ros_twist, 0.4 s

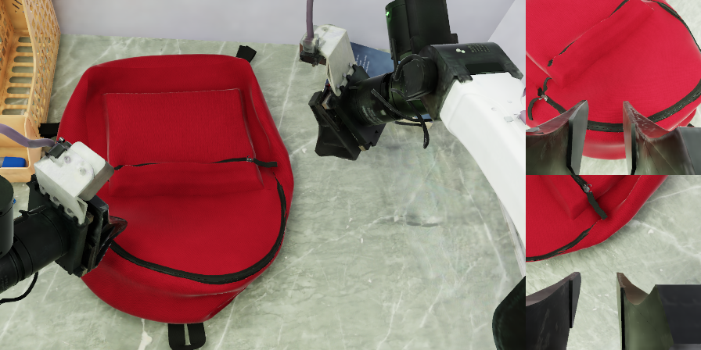R 411 -182 172, 31 55 -78, 86 -51 -1, 32. L 289 102 169, 69 -60 -40, -65 -76 2, 32. Camera 5 -4 760, 50 -12 -86, -5 -99 12

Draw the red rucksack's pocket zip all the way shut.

right_twist: {linear: {x: 0.000, y: 0.000, z: 0.000}, angular: {x: 0.00, y: 0.00, z: 0.00}}
right_gripper: {position: 0.033}
left_twist: {linear: {x: 0.003, y: -0.002, z: 0.010}, angular: {x: -0.01, y: -0.02, z: 0.02}}
left_gripper: {position: 0.033}
